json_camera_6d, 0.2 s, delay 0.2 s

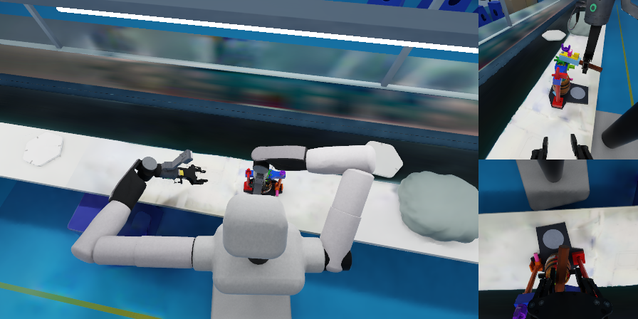R 87 133 1153, 2 48 88, -97 -21 13, 34. L -162 75 1160, 76 15 63, 21 86 -46, 40. Camera 1297, -2 -47 -88
{"right": {"position": [0.087, 0.133, 1.153], "rotation": [-0.244, 0.855, -0.457, -0.970, -0.207, 0.131], "gripper": 0.034}, "left": {"position": [-0.162, 0.075, 1.160], "rotation": [0.611, -0.484, -0.626, 0.208, 0.862, -0.463], "gripper": 0.040}}

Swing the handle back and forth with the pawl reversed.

{"right": {"position": [0.036, 0.098, 1.173], "rotation": [-0.549, 0.741, -0.386, -0.835, -0.474, 0.278], "gripper": 0.033}, "left": {"position": [-0.162, 0.075, 1.160], "rotation": [0.612, -0.484, -0.625, 0.209, 0.861, -0.463], "gripper": 0.040}}
